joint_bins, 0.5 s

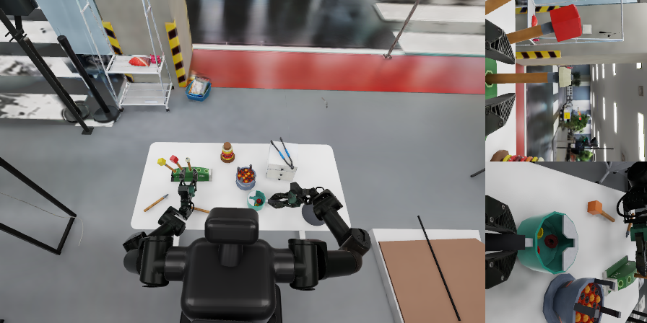R joints -23 -55 41 -81 -26 -5 59, 423 -199 53, 11 81 -58, 99 -14 -1, 20. L joints -19 36 -53 -71 38 -34 34, 592 262 104, 100 5 2, 5 -100 0, 40. Camera -169 -22 1339, 55 -1 -83, 1 -100 2

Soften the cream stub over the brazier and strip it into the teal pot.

128 128 128 128 128 128 128 0 123 123 129 137 130 129 122 108
